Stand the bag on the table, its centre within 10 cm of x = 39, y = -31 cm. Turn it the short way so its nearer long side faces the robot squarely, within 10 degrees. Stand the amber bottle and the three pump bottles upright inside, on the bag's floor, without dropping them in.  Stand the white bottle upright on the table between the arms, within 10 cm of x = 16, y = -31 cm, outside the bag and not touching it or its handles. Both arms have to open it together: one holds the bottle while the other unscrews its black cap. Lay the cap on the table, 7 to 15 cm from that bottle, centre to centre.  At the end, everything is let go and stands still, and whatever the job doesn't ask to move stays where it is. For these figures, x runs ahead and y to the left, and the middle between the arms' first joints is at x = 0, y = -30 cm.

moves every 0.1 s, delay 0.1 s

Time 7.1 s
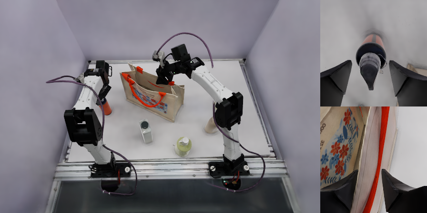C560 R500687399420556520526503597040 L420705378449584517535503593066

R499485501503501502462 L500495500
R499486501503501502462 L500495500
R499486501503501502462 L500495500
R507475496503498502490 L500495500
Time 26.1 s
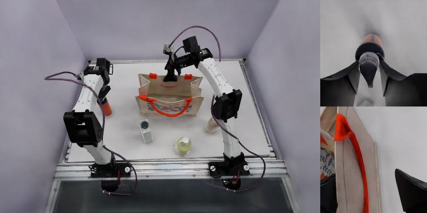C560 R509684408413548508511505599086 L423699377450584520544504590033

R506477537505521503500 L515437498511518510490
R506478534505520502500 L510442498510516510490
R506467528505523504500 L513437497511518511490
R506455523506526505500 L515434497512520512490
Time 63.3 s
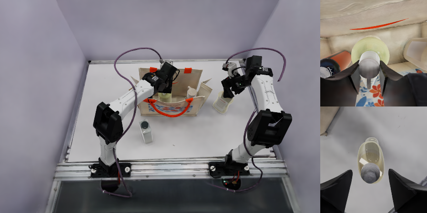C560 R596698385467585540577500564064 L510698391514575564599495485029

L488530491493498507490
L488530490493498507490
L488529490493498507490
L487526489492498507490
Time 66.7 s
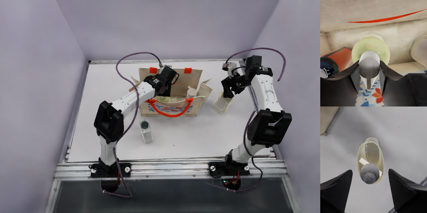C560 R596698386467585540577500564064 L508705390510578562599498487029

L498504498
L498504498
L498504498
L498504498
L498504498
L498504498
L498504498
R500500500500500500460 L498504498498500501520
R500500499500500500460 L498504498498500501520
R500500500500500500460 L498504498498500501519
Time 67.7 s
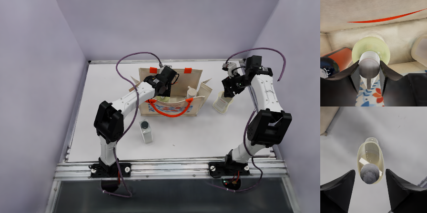C560 R596698386467585540577500564043 L507705390508578562599500486037

R500500500500500500470 L503503499
R500500500500500500471 L505503499
R500500500500500500471 L505503499
L505503500
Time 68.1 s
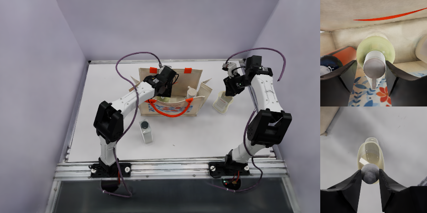C560 R596698386467585540577500564030 L506705389507579561599502486048

R501483498501501501490 L505487499
R501465497502502502490 L505470499
R502443493507504506490 L506451498500504497500
R503424491514507509490 L512435502503507493500
R503416488518509512490 L522418510509511487500
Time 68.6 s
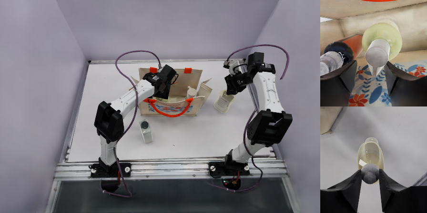C560 R596694384467586538577501564030 L501704384500584554598510484048

R500432486515508511490 L528429515512509483500
R495425485517507512490 L530430513511512481500
R493422485519506513490 L530432507509515482500
R492436489516504513490 L532436509510513480500
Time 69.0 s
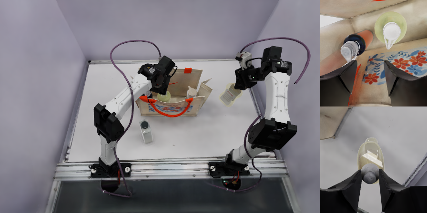C560 R600677382467580550582499556030 L498690383501585552596514475048

R496427488519505513490 L533427507511515479500
R496429488519505512490 L528443497507516481500
R495426488519505512490 L525446490506517481500
R495427489520504511490 L521454485504518482500
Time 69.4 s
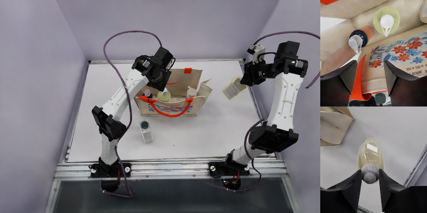C560 R602660378465571561587500550030 L498677379509587549591512461048

R491443491517502510490 L523459490506514481500
R488445491516501510490 L522455489508514480500
R487446492516501511490 L522452488509514478500
R487436490519502511490 L521453483509516478500
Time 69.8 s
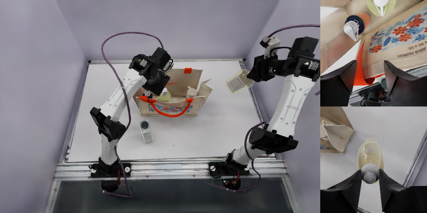C560 R603647375466563569590500544030 L495677371512592538585511448048

R488444495518500509490 L523458489509513479500
R481448497517499509490 L523464489508513480500
R473452497516499509490 L524467489508514480500
R468449497517499510490 L523470485506516481500
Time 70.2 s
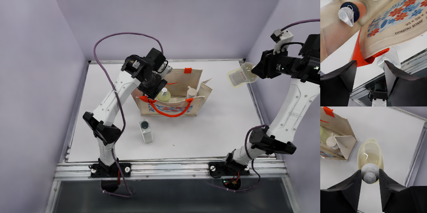C560 R601635372467554577592499540030 L491673363516593532577508437048

R472453499517498508490 L524468490508513480500
R467449497519499505490 L525468490509513480509
R462447496521499503490 L524471488508514480509
R454445495521499502490 L523475484507516482507
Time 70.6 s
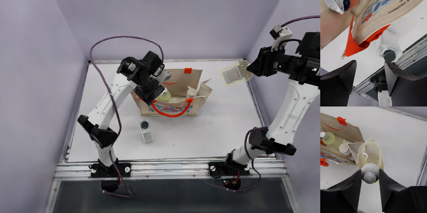C560 R594631371463551578591506540030 L488673356518595524569506428053

R465450496520500502490 L528474490508513480500
R469455499518502502490 L528477490508514481512
R470460504517504502490 L526482487506514482512
R463461506517504501490 L524486483505516484509
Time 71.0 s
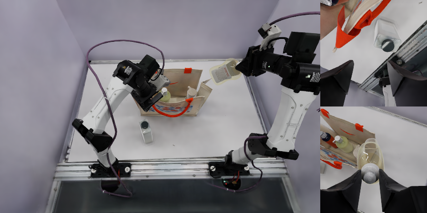C560 R580626368459548577589506545030 L485673350519596519559504420063

R469461505518503502490 L525484487505513483500
R472462506517505503490 L526485488505513483500
R474463508517506504490 L525489488504514484500
R466465509517506503490 L524495484503516486500
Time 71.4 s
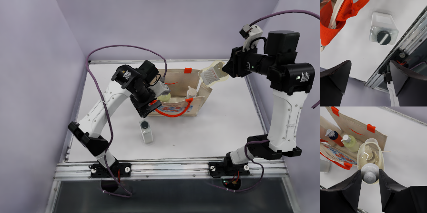C560 R567627367457550575588503548030 L484675344519597513548502412068

R471464510517504506490 L526491489504513485500
R472468514515506506490 L527492490504513485500
R471474519513507507490 L528493492504513486500
R465479521512507505490 L527498489503515487500
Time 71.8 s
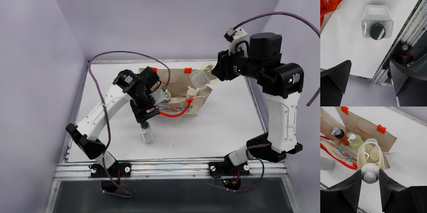C560 R557627364457552574586499551030 L482679339517598506536500407068

R468476519512505508490 L528494493504511486500
R468478519512506509490 L528495494504511486500
R471478520511507509490 L528494496504511486500
R468480519511507508490 L528497495504512487500
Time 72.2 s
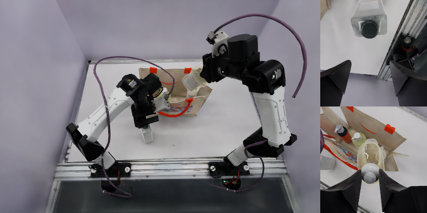C560 R546631364458556571585497553030 L481683335512599501523498403068

R465482519510505509490 L528496496504511487500
R477477519511506510490 L527499498504512488500
R489468517513507512490 L527500501504513489500
R497463517514508513490 L526502503505513490500
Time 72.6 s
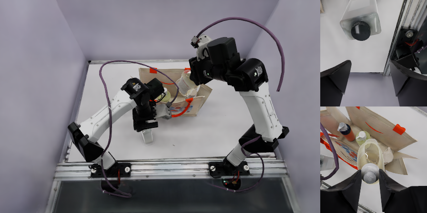C560 R538636365459560568584496554030 L480686332507600496510495401068

R498463516514507513490 L527498505505509488500
R497463515514506513490 L528497509505508488500
R496463515514506513490 L529495512505506488500
R496464514514505512490 L529497514505506489500
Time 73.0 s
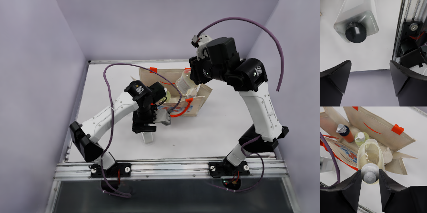C560 R538636365460560570585496552030 L479689331503600494499494400068

R496467512513504511490 L529498514505506490500
R496471509511502510490 L528498514505506490500
R497476506509501508490 L528497513505505489500
R497481503507500506490 L528495511504503488500
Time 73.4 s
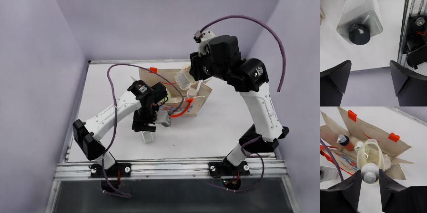C560 R537632368461553575588497548030 L479690333498600494490494401068

R498487502505500504490 L529494509504501487500
R498493502503499502490 L529494507504499487500
R497498502 L529493507504498486500
R498502501 L529492506504497486500
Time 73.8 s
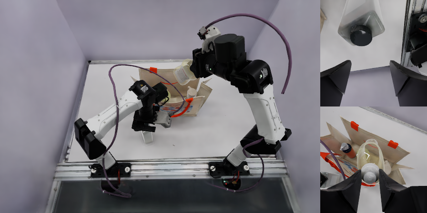C560 R537627369458546579588499547030 L479691334497600494485493401068

R498504501 L529492506504497486500
R498504501 L528493506504497486500
R498504501 L526494506504497487500
R498504500 L522498507503497489500
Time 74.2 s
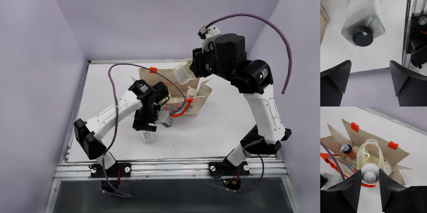C560 R537626369458545579588499547030 L481690334499600495485495401068

R498504500 L518499508504497491500
R498504500 L514500509504498493500
R499504500 L510500508504499495500
R499504501 L506500506503500497500
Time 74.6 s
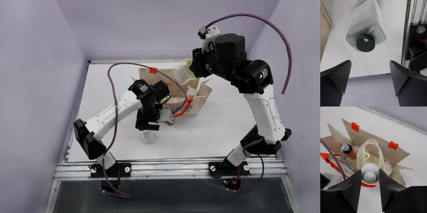C560 R537627369458545579588499548030 L485689335507600496488497401068

R499504501 L503500504
R499504501
R499504501
R500503501 L497499500
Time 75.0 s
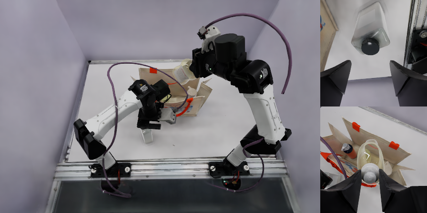C560 R537627369457546578587499548030 L487689336510600498488499401068

R500503501 L497499499
L497499499
L497499499
L497499499
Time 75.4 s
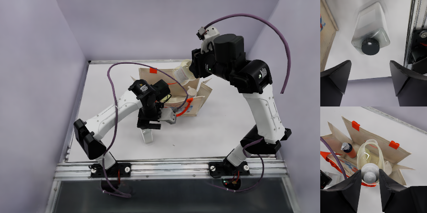C560 R537627369458546578587499549030 L487689336510600498488499401068

L497500499
L498499499
L498499499
R495513505496503498490 L496507500500501505500
R491527510492505496490 L494514502501502509500
R488539514488507495490 L494520503502503512500
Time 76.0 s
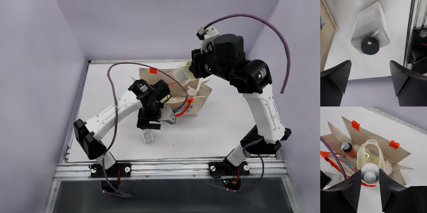C560 R536628369458547578587499548030 L486689336509600498488499401068

R486549518485510493490 L494525502501502511500
R486553517484512493490 L497528504500501508500
R489551514484513493490 L500528505500500505500
R493550511485514494490 L502521506
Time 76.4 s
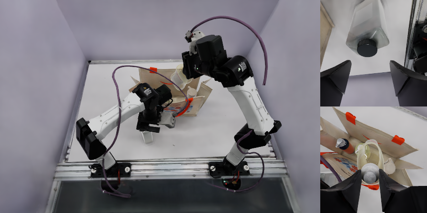C560 R531640375465558574590499544030 L484694335501600498485498401068

R497550509485515494490 L503515506
R499549509486516494490 L503510505
R500550509486517494490 L502509504
R501552510486518494490 L501509503
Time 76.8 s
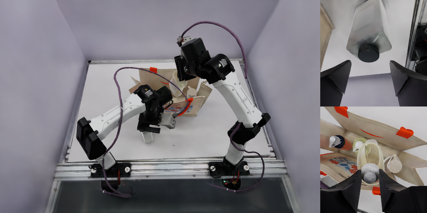C560 R528653380474568569594501535030 L485696336500600499485499401068

R503554509485518494490 L501508502
R506554508486517494490 L500506502
R508554507488517494490 L500503501
R510550505489516494490
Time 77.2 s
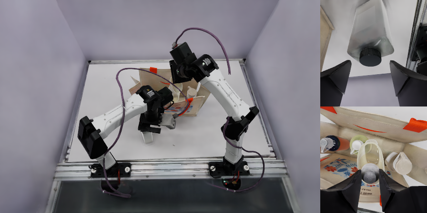C560 R525666384483575563597502524031 L485698337499600499485498401068

R500500500500500500490 L500500500
R500500500
R495490494500496502490
R495489493501497502490
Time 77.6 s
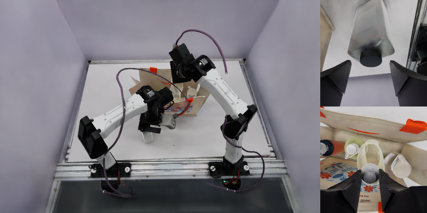C560 R526670386487576563598500521031 L485699337499600499485499401068

R496490493
R497493492
R497493492
R497493492
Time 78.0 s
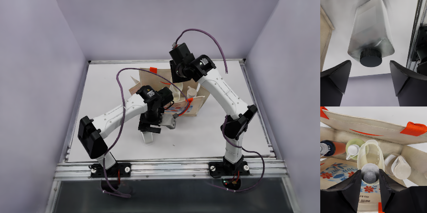C560 R525669387485575564598500522031 L485699337499600499485499401068

R501493492498503501490
R506494492496508500490
R511502494494512498490
R517516497491516495490
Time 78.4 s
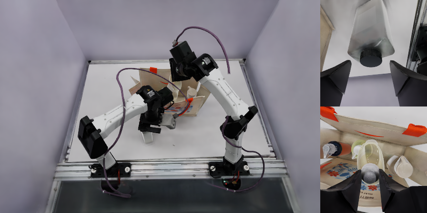C560 R524664385482573566598505522031 L485699337499600499485498401068

R517536499488516492490
R516546501488515492490
R516551504489513492490
R514557505489510492490
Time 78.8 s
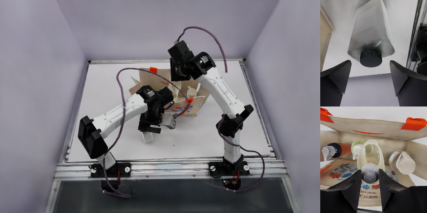C560 R525667386489576564599505512030 L485699337499600499485498401068

R509559503489507495490
R504550502491505499490
R505532503496504500490
R507521503499504501490
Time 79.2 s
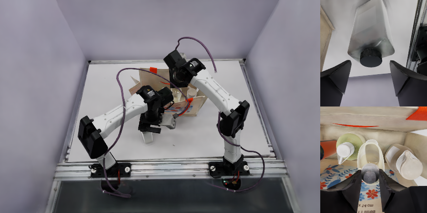C560 R526683386496583556600499508030 L485699337499600499485498401068

R508515502501504501490
R509514500501504501490
R509510499501504501490
R509506498501504501490
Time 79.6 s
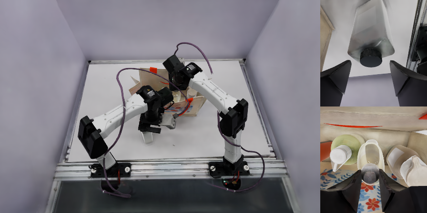C560 R525692387497584554600499507030 L485699337499600499485498401068

R509504498501504501490
R510503498501504501490
R510504498501504501490
R510504498500504501490
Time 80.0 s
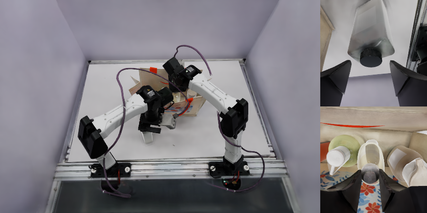C560 R525695387497584554600499507030 L485699337499600499485498401068

R510504498500504501490
R510501497500504501490
R510499497500504501490
R510498496500504501490
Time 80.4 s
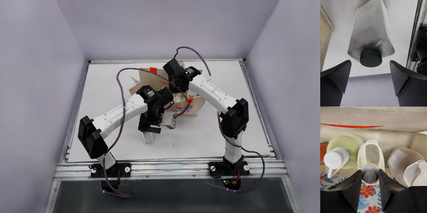C560 R525697388497584555600499507030 L485699337499600499485498401068

R509498496500504501490
R510498496500504501490
R509498496500504500490
R509498497500503500490
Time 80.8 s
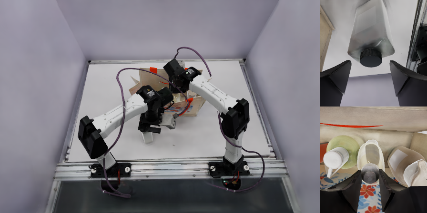C560 R526697387497583555600500506030 L485699337499600499485498401068

R507498498
R507499498
R505500499
R504502499
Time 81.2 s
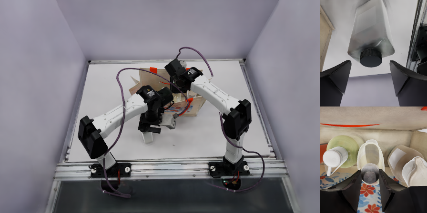C560 R526696387496583556600502504030 L485699337499600499485498401068

R503503499
R503503499
R503503499
R503503499
R503503499
R503503499
R503502499
R503502499
R502502499
R502502500
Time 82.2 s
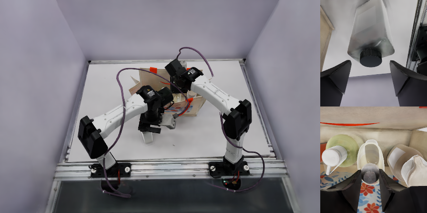C560 R527696387497583555600501504030 L485699337498600499485498401068

hold
hold
hold
hold
hold
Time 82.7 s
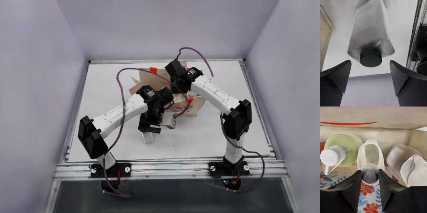C560 R527696386497583555600500504030 L485699337498600499485498401068

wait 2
R498497498500499501490
R496494496
R496494496500499502520 L500500500500500500460
R497494497500499502520 L500500500500500500460
R496494497500499502519 L500500500500500500460
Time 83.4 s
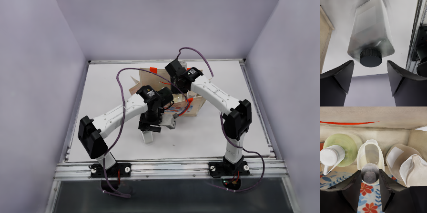C560 R527696386498583555600500504039 L485699337498600498485498401047

R497496497 L501500501501500500466
R497500497 L501500501501500500467
R496501497 L501500501501500500467
R496501497
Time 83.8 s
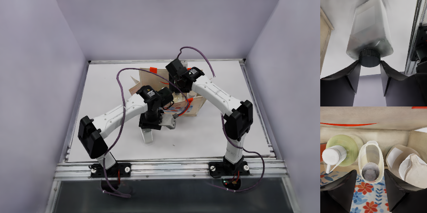C560 R528695386497582557600501504049 L485699337498600498485498401035

R497486497
R498473496498498499500
R498474496498498499500
R499477492497493497500
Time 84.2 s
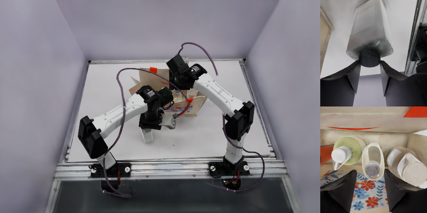C560 R527685388494580560600504504049 L485699337498600498485498401035

R501487487495488494500
R501492486494486493500
R498485486497482494500
R497481485498479495500
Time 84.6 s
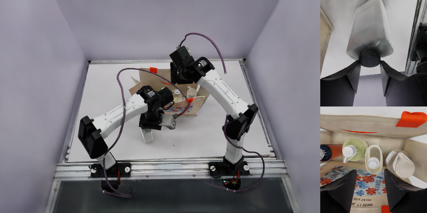C560 R528673387490577563599504511049 L485699336498600498485498401035

R497485486498480495500
R500486476499480497500
R504490466500481498500
R508491458501481499500
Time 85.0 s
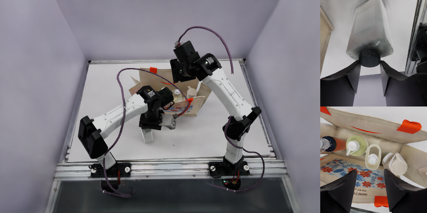C560 R528666383482576563596501527049 L485699336498600498485498401035

R508487453504481502500
R505487455506482504500
R503494456506482504500
R497501469504486503500
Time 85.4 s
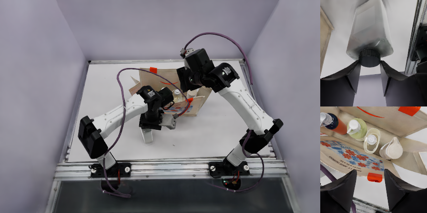C560 R534660369472573563591499541049 L485699337498600498485498401035

R496507470503486503500
R496510469504486504500
R498514462504484504500
R497509468503486504500
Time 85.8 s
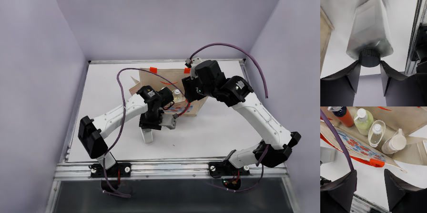C560 R537659359465569563587499550049 L485699337498600499485498401035

R494509470505486506505 L500491501
R491517470505485506505 L500482500
R491530464504483504500 L500473500
R490523472503486504500 L498474498
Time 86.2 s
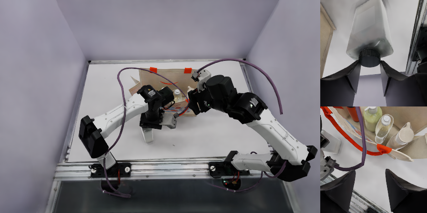C560 R540661348454563563581499559053 L486698337498600499485499401035

R485522478504487506525 L496478490498496499490
R479528481505486506525 L494485483496492500490
R476542477504484506518 L495487479495488500490
R479534482503486505500 L497487481495489499490
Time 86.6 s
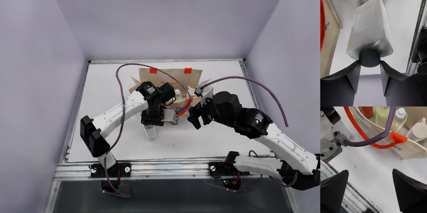C560 R540669337443557559571499570078 L488693339501600502489502401035

R477529484504487507500 L500488481496487498490
R473528485505487508500 L503490481496485498490
R471538480505485508500 L504491480496484499490
R476533484504487506500 L504491482496486499490
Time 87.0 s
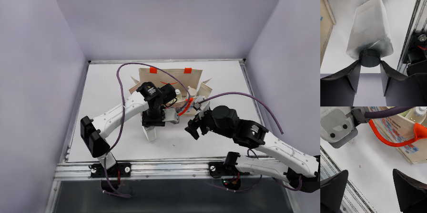C560 R537677332435552555564500577078 L488692336501600502499502400035

R476530485504488508500 L504492482496485499490
R474528485504487509500 L503493481496484499490
R472537479504485509500 L504493480496483499490
R477531482503487507500 L503492482497486499490
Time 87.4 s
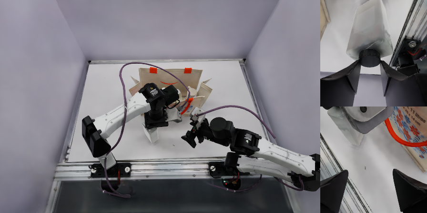C560 R533689326426546549555499584078 L491692333501600502513502401035

R476529481504487508500 L504492483497485499490
R475527481504487510500 L504492483497484499490
R474535477504485510500 L505492483497483499490
R479530481503487508500 L504493485497486500490
